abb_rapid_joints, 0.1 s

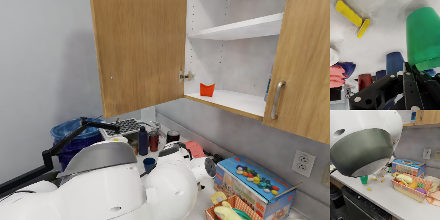R joints -50 58 66 -119 -3 139 -86, 518 277 103, -22 74 -63, -97 -14 18, 4. Camera 248 -382 700, 36 88 -30, 93 -37 0
MoveAbsJ [-50.4,58.5,66.3,-119.2,-2.5,139.5,-86.0], vmax, fine, tool0;
g_MoveTo 3.6;

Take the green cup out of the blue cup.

MoveAbsJ [-50.2,58.8,65.9,-119.5,-2.6,140.0,-86.2], vmax, fine, tool0;
g_MoveTo 0.2;
